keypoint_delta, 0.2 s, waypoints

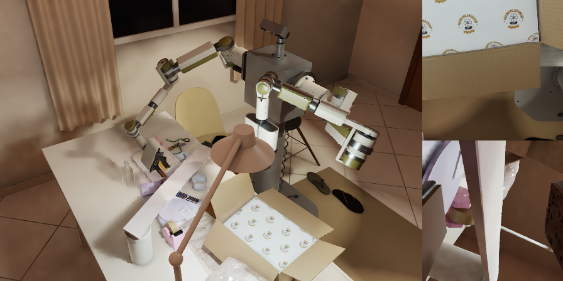R -222 1180 1467, 58 17 -79, 37 -93 8, 47. L 181 888 1167, 2 100 -2, -55 3 83, 84. Camera 1292, 0 56 83, 100 0 0

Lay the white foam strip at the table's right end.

R501504499502495499499504499
